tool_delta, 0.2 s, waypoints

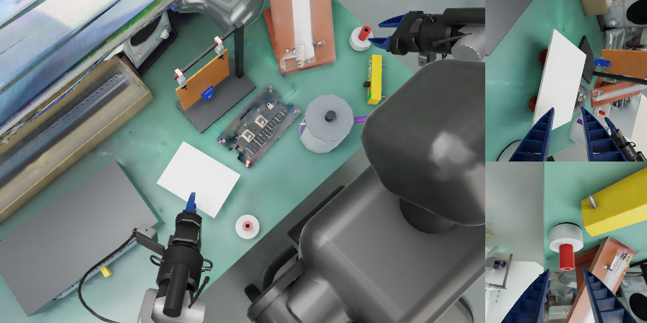R 353 1109 566, -52 76 39, -60 0 -80, 46. L -114 1081 113, 8 56 83, 4 -83 56, 36. Camera 1202, 0 98 19, 100 0 0

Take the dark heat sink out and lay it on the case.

R500500500 L496520512514496506501
